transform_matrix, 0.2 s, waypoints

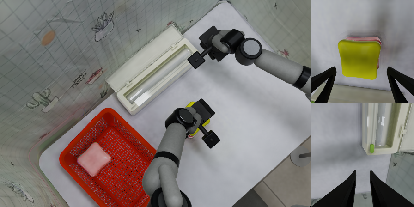R 530 -288 147, 17 1 -99, 98 2 17, 24. L 382 -93 100, -2 -15 -99, 0 99 -15, 89. Camera 308 138 1245, 17 -14 -97, -64 -77 0
right matrix: -0.020 0.985 0.172 0.530 1.000 0.019 0.009 -0.288 0.005 0.172 -0.985 0.147; gripper: 0.024
left matrix: -1.000 0.003 -0.019 0.382 0.005 0.989 -0.147 -0.093 0.018 -0.147 -0.989 0.100; gripper: 0.089

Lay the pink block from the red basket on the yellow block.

right gripper: 0.025
left matrix: -0.998 -0.062 0.000 0.391 -0.062 0.990 -0.126 -0.041 0.008 -0.126 -0.992 0.129; gripper: 0.090
